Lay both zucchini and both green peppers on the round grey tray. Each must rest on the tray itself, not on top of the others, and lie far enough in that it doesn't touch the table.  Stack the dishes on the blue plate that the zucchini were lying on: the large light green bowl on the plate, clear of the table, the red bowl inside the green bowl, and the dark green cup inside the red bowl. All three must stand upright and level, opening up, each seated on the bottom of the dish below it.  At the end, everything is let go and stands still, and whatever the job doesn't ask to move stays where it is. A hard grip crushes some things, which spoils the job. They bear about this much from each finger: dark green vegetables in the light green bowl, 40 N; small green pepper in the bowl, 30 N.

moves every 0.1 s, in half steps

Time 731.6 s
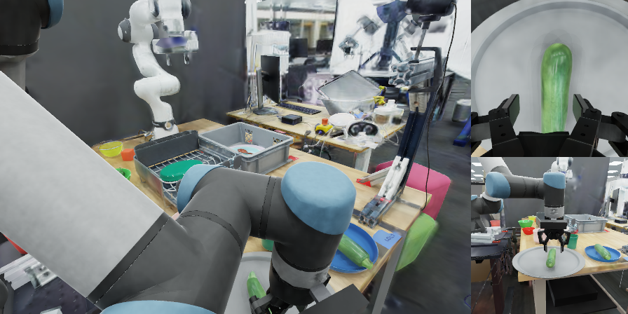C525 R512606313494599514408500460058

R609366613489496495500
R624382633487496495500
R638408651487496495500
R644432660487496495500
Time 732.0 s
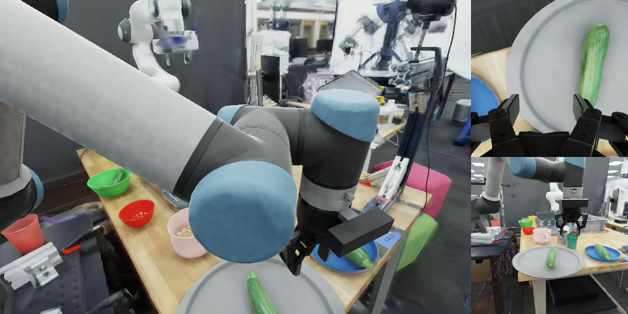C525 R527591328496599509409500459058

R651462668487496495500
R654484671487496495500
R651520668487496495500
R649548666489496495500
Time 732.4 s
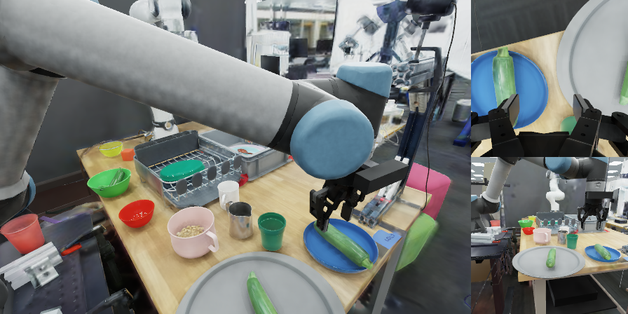C525 R546587347499600504409500457058

R618576633490496498500
R590596604492496498500
R556584567
R530564538
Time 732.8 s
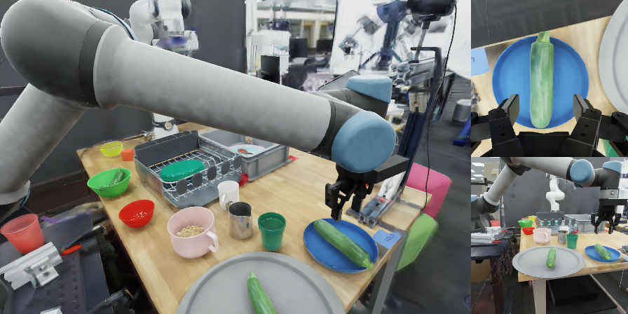C525 R558595361500600500410500456058

R514544520
R506528510
R501520504
R500516502
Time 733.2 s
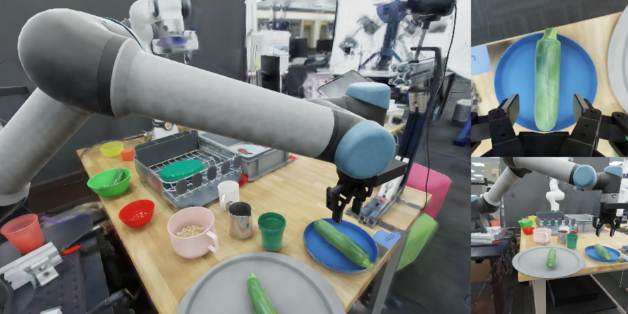C525 R560598362500600500410500456058

R500512502
R500508500
R500504500
hold
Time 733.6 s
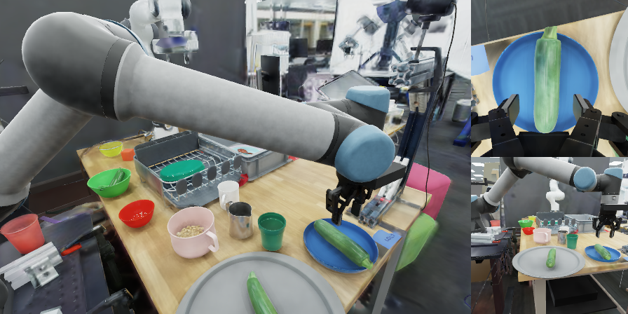C525 R560599363500600500410500456058

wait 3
R498518500
R498540500
R498568500
R498590501500502500500
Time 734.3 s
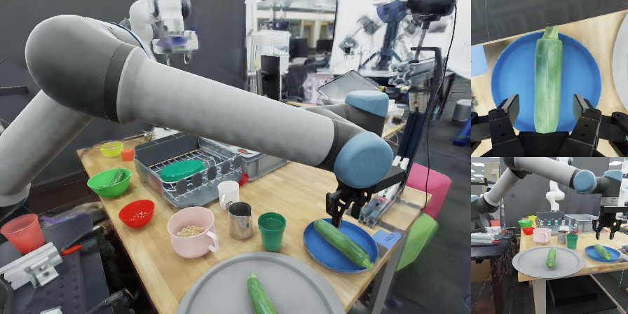C525 R560603363500600500410500456058

R496592501
R496588501
R496576501
R496564499
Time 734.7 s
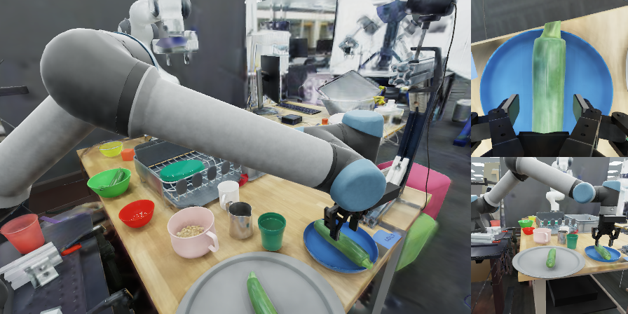C525 R560612363501600500410500456058

R496558499
R494552499
R494540499
R494530499
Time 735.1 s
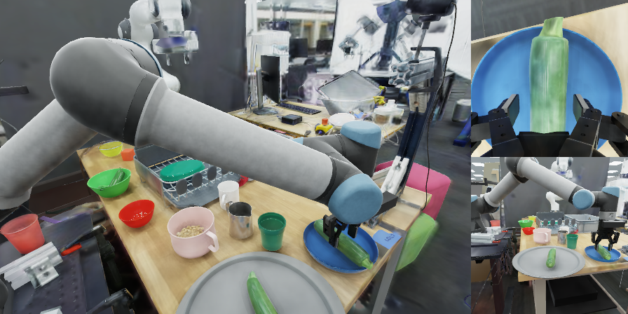C525 R560618363501600500410501456058

R494520499
R494514499
R496508499500500502460
R496504499500500502460
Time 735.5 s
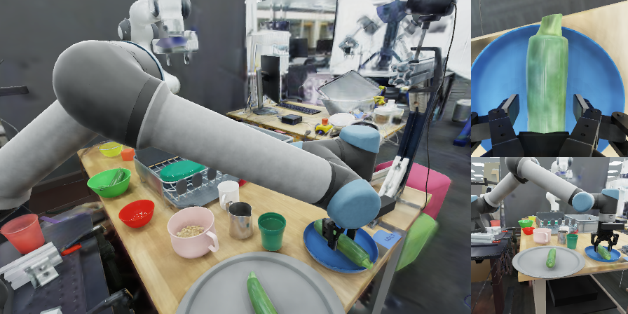C525 R560620363500600500410500456058

R498500500500500500460
hold
R500498500500500500460
R500496500500500500461
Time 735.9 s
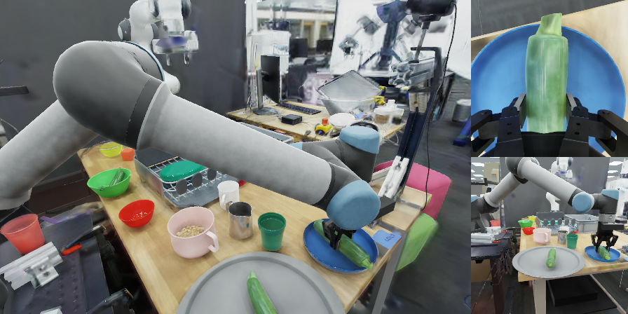C525 R559620363500600500410500456039

R500496500500500500461
R500496500500500500461
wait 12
R500476500
R500454500
R491420486
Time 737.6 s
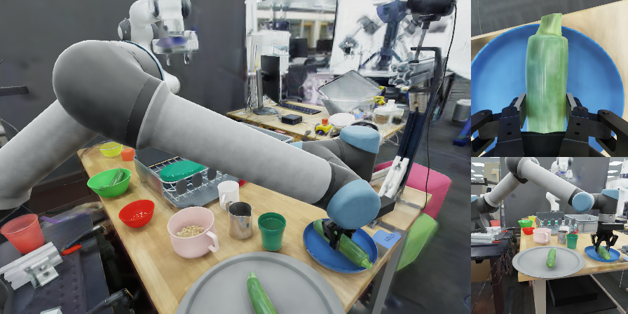C525 R559620363499600500410499456039

R484386472502502500490
R456374436
R430372405502504499490
R399396381504506499490
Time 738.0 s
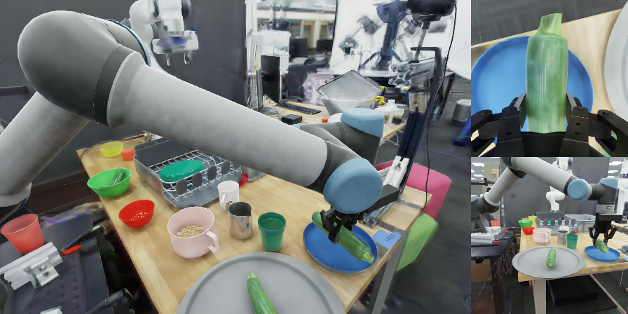C525 R554608356499600500410499457039

R376422365504506499490
R358460363504508499490
R350492363502508499490
R351534377502508499490
